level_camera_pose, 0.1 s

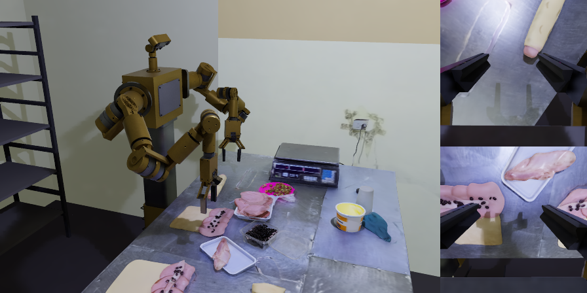R -45 759 1365, -1 100 0, -35 0 -93, 91. L 61 812 1989, -4 97 -25, -98 -9 -19, 73. Camera 914, 0 34 94, 100 0 0
R489690591499600500465500407091 L515703747496597475402491481073

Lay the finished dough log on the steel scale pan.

R489690591499600500464499407090 L508706734494596471400493498074
